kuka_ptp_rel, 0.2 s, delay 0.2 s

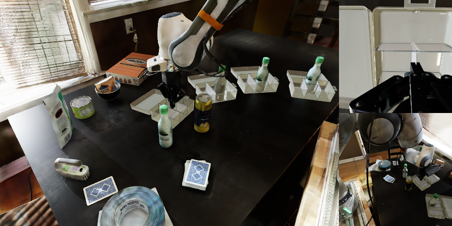R joints -28 45 21 -107 -28 148 -78, 621 -72 52, 2 0 -100, -100 -1 -2, 1. Camera 195 495 546, 49 -63 -60, -80 -60 -3

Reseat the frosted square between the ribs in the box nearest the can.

PTP_REL {A1 0.22, A2 -0.11, A3 -0.15, A4 -0.02, A5 0.28, A6 -0.01, A7 -0.12}
GRIP(0.1)
